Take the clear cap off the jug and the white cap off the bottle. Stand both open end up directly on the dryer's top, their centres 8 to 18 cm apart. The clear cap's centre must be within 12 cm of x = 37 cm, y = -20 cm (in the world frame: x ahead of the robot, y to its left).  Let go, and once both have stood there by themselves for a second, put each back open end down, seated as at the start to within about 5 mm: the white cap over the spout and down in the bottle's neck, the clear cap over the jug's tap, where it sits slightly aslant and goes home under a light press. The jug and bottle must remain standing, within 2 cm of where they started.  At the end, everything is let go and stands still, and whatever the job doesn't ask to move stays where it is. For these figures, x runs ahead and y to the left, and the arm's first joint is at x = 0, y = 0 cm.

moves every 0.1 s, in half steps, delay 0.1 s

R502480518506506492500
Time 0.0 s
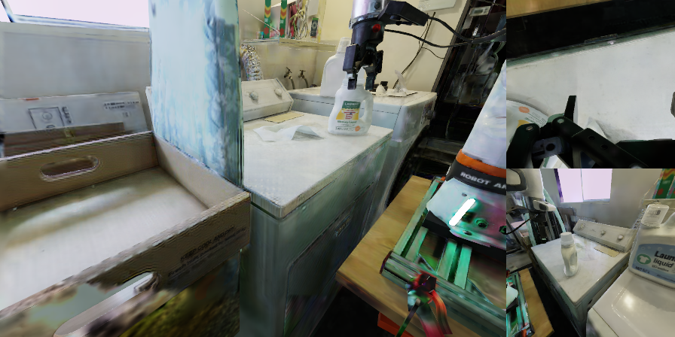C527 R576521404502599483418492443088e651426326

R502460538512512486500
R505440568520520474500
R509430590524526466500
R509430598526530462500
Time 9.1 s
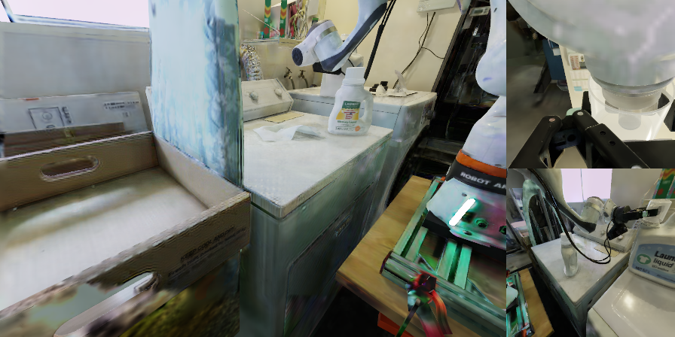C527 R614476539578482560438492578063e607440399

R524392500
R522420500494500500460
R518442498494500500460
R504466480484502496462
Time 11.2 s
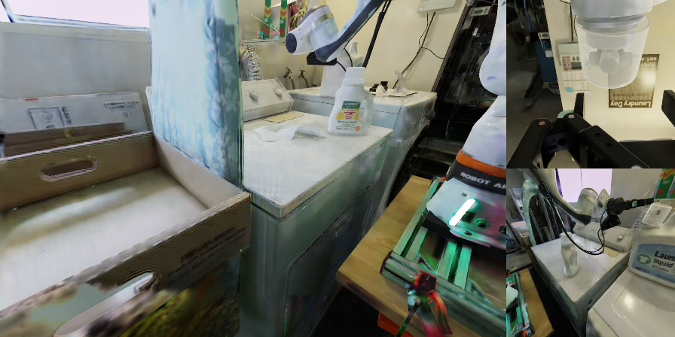C527 R603473534576487564436497576080e606436394

R498538478496508504500
R500532478498506504500
R502528480498506504500
R504526480498508504500
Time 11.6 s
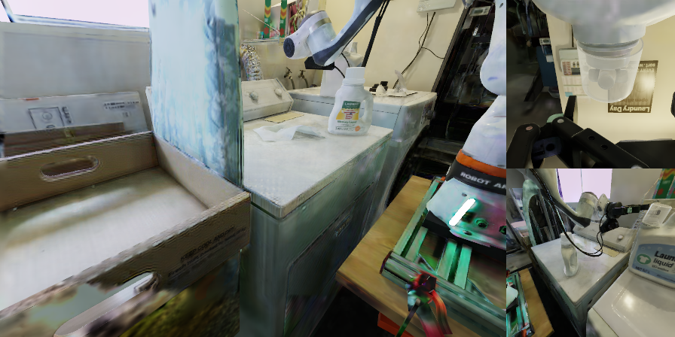C527 R602478533576489564436497577088e605438395

R504526480498508502500
R502526480498508502500
R502522480498506502500
R504516480500506502500
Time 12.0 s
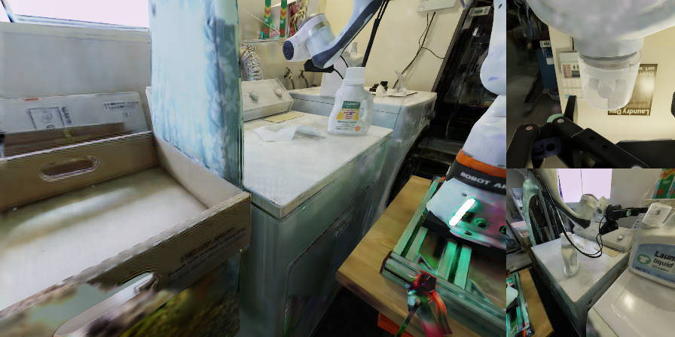C527 R601481533576490564436498577088e604438396

R506510480500506504500
R508508480500508502500
R508506480500508502500
R508506480500508502500
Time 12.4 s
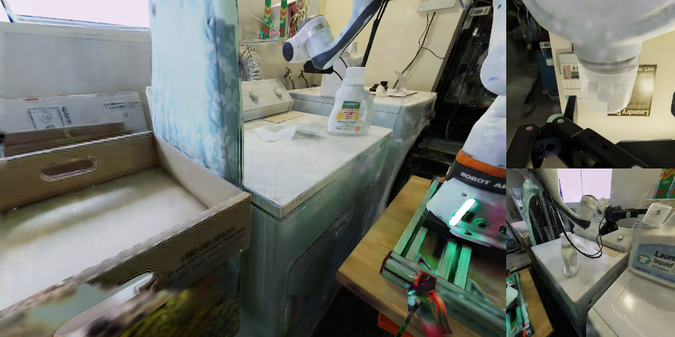C527 R601481533577490563436498577088e604438396

R504506484
R502504490
R502502494
hold
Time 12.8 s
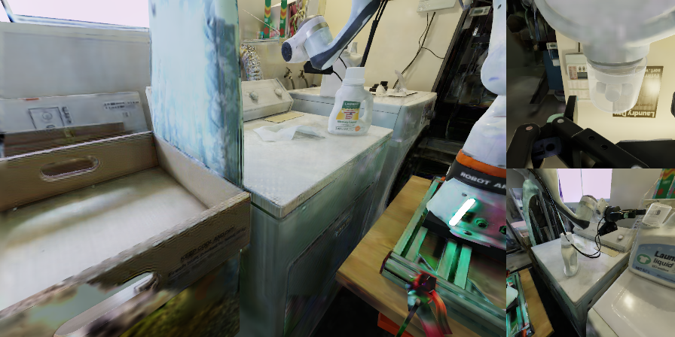C527 R602482531579490561438497579088e604438396

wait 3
R520500516498498500500
R540500532
R556500545
R561502557
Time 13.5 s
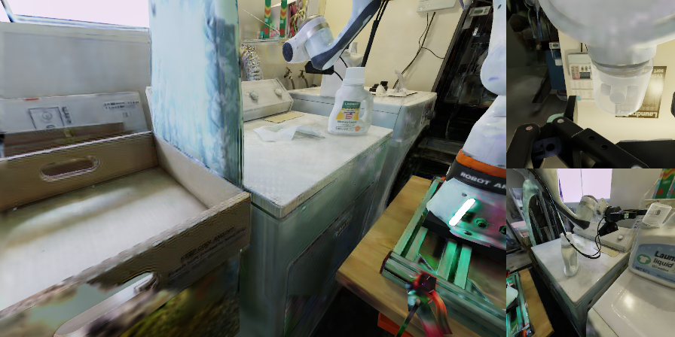C527 R605482531579490560439497580088e604438396

R551500558498494500500
R539496558498492500500
R518494546500492500500
R504494538500492498500
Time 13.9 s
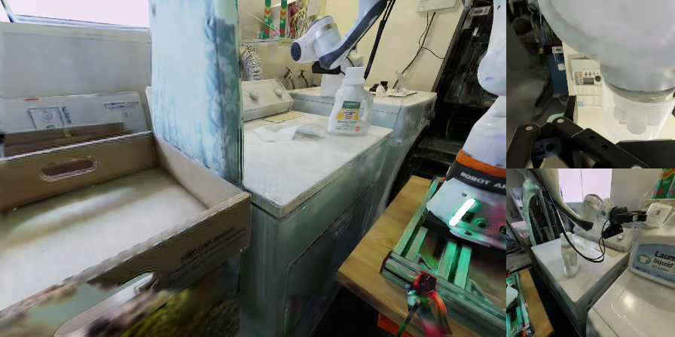C527 R614483535580492559440497580088e607439398

R494494532500492498500
R492496530500492498500
R492496528500492498500
R492494528500492498500
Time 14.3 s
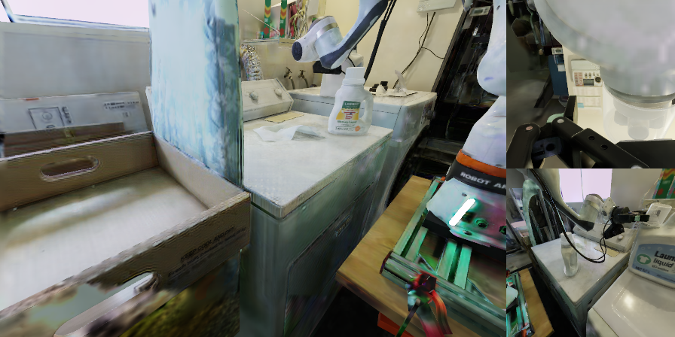C527 R614483537580492560440497580088e607439398

R496496524500494498460
R500496518500496498460
R502498510498498498460
R502500504498500498460
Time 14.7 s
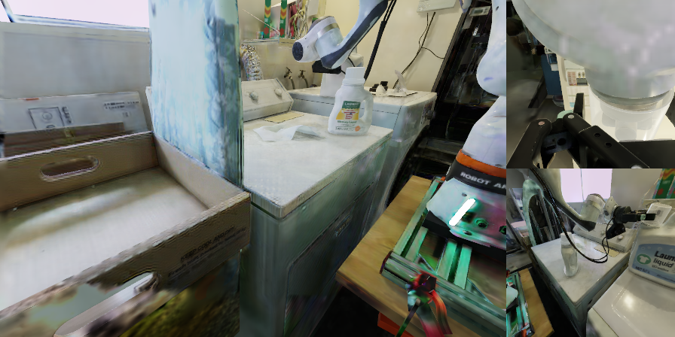C527 R614482540578491562438497578071e607439399

R500500500498500498460
R498500498498500500460
R498500498498500500460
R498500498498500500460
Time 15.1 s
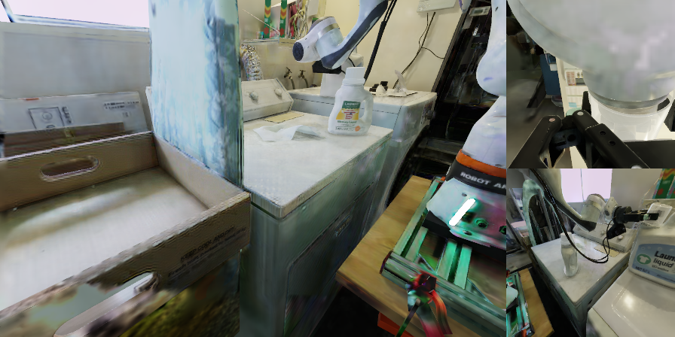C527 R614482540578491562437498578063e607440399

hold
hold
hold
hold
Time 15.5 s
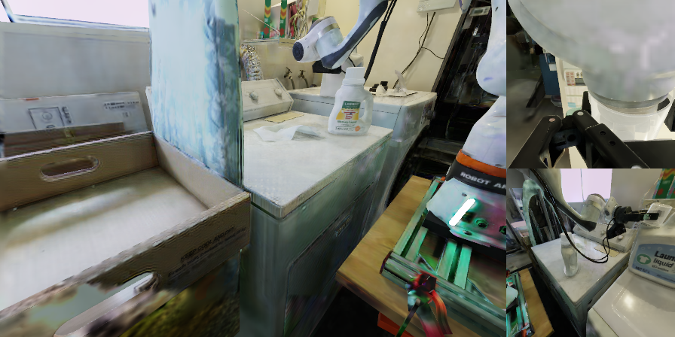C527 R614482540578491562437498578063e607439399

R504478494
R508456494
R514422492
R520396492
R524390492
R526394492
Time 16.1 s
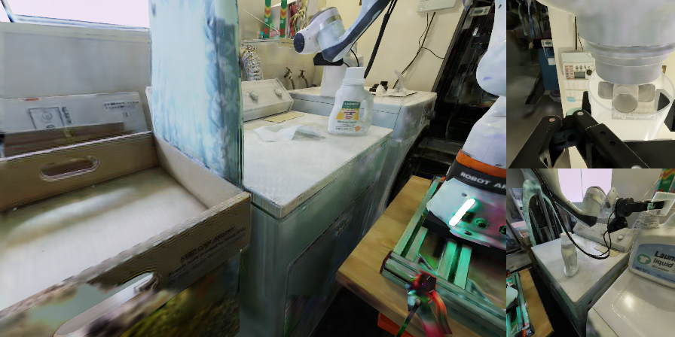C527 R614472541578490562437499578063e608437397

R524418492
R520438492
R504468474490504502490
R488486454484506500490
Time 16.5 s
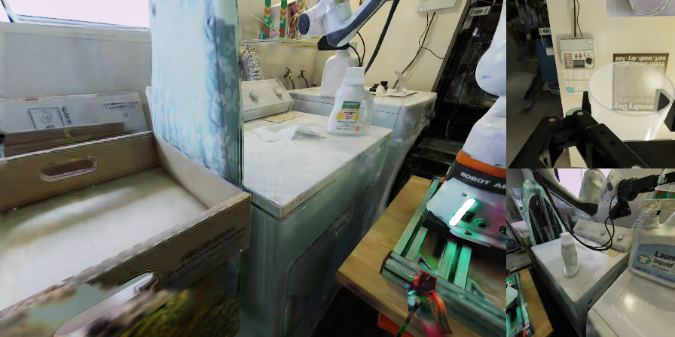C527 R617458541577490563437499578063e611434393

R485516434470508496490
R487536416458510492490
R497550406452512488490
R507552402448514487490
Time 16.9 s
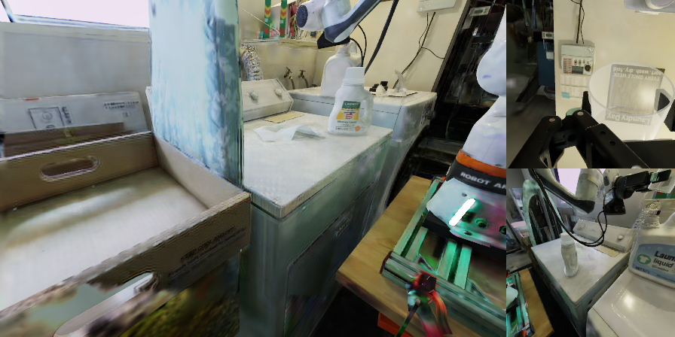C527 R614459536578497562439512578063e611432390

R511552402448514485490
R513550406446514485490
R513548408446512485490
R513546412446512485490
